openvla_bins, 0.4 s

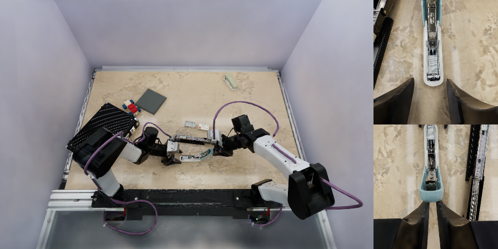R 124 124 920, -76 31 57, 1 -88 48, 9. L -35 153 983, 92 21 34, -2 87 -49, 49. Camera 957, 0 -47 -88

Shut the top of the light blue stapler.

128 128 128 128 128 128 27 133 130 125 128 128 124 144
